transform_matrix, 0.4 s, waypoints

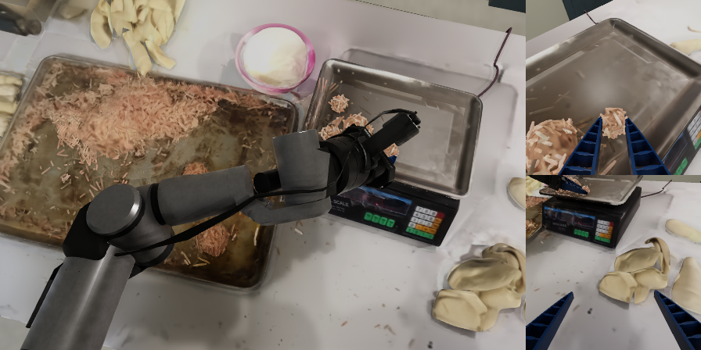R 239 -408 142, 74 33 -58, 37 -93 -5, 101. L 552 -170 120, 58 -55 -60, -69 -72 -1, 26. Camera 204 -11 820, 32 8 -94, 25 -97 0
right matrix: 0.559 0.371 0.741 0.239 0.177 -0.927 0.331 -0.408 0.810 -0.054 -0.584 0.142; gripper: 0.101
left matrix: 0.429 -0.694 0.578 0.552 -0.423 -0.719 -0.551 -0.170 0.798 -0.009 -0.602 0.120; gripper: 0.026

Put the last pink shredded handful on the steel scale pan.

left matrix: 0.426 -0.699 0.574 0.552 -0.419 -0.715 -0.560 -0.170 0.802 -0.003 -0.598 0.119; gripper: 0.040
